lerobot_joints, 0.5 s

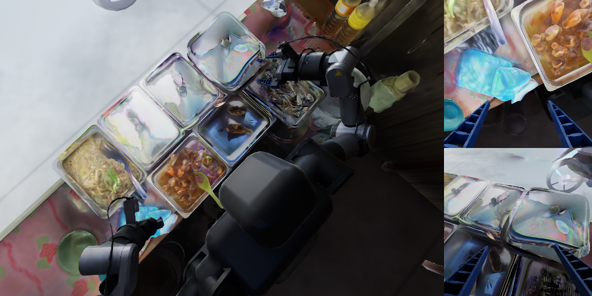R joints 16 -51 -58 -122 88 -79 67, 341 -422 289, 76 29 -58, 37 -93 1, 101. L joints 52 102 62 -138 -77 -70 -105, 248 306 213, 15 -10 -98, -46 -89 3, 84. Camera 147 15 1049, 12 -12 -98, -72 -70 0
{"right_j1.pos": 15.7, "right_j2.pos": -51.1, "right_j3.pos": -57.9, "right_j4.pos": -122.1, "right_j5.pos": 88.0, "right_j6.pos": -78.7, "right_j7.pos": 66.7, "right_grip.pos": 100, "left_j1.pos": 52.1, "left_j2.pos": 102.2, "left_j3.pos": 61.8, "left_j4.pos": -137.8, "left_j5.pos": -77.4, "left_j6.pos": -70.2, "left_j7.pos": -105.1, "left_grip.pos": 83}

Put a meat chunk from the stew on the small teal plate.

{"right_j1.pos": 15.7, "right_j2.pos": -51.1, "right_j3.pos": -57.9, "right_j4.pos": -122.1, "right_j5.pos": 88.0, "right_j6.pos": -78.7, "right_j7.pos": 66.7, "right_grip.pos": 100, "left_j1.pos": 60.3, "left_j2.pos": 150.7, "left_j3.pos": 57.8, "left_j4.pos": -126.7, "left_j5.pos": -71.5, "left_j6.pos": -53.3, "left_j7.pos": -125.5, "left_grip.pos": 46}
